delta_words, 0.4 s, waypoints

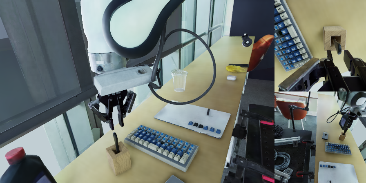R -87 283 411, -3 100 0, -86 -3 -51, 28. Camera 450, -4 41 91, 100 9 0

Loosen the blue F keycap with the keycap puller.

R left 9 down 9 near 3 ccw 1 tipright 2
